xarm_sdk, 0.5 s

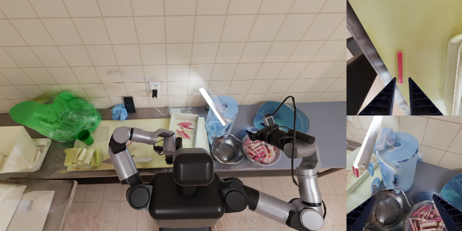R 341 -413 328, 76 31 -58, 38 -92 0, 103. L 257 57 65, 1 0 -100, 93 -37 1, 24. Camera -128 36 1230, 53 1 -85, -3 -100 -3
right.set_servo_cartesian([340.6, -412.6, 327.6, 179.7, -54.8, 22.8])
right.set_gripper_position(850)
left.set_servo_cartesian([256.5, 57.1, 65.2, 179.6, 0.0, 68.3])
left.set_gripper_position(199)

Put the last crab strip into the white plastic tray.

left.set_servo_cartesian([252.8, 59.3, 50.2, 180.0, 0.0, 68.8])
left.set_gripper_position(191)
